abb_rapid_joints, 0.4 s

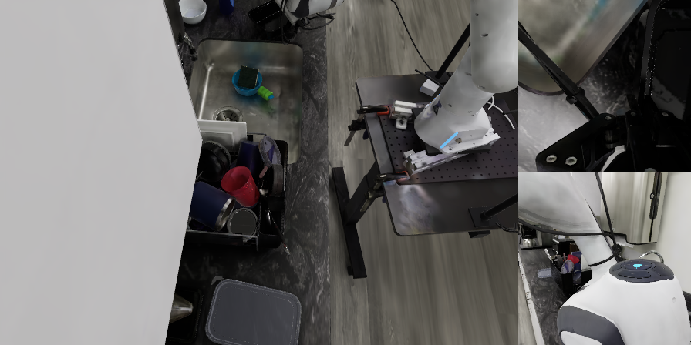R joints -31 34 -16 -122 27 171 78, 406 -494 45, 16 -26 -95, 50 -81 31, 10. Camera 598 572 926, -3 -46 -89, -100 7 0
MoveAbsJ [-30.9,34.0,-16.1,-121.8,27.0,171.4,78.5], vmax, fine, tool0;
g_MoveTo 9.9;

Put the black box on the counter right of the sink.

MoveAbsJ [-31.8,34.5,-15.3,-121.7,27.0,172.0,78.2], vmax, fine, tool0;
g_MoveTo 3.2;
